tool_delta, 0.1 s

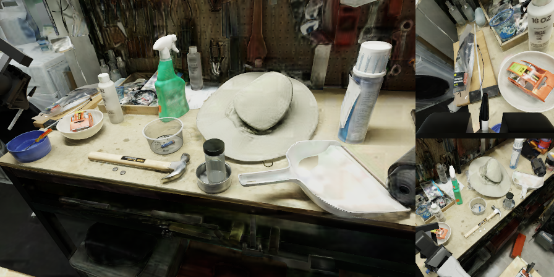R -556 324 668, 11 66 75, 80 39 -46, 6. Camera 468, -4 58 81, 100 8 0

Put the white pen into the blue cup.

R484503511497495498494
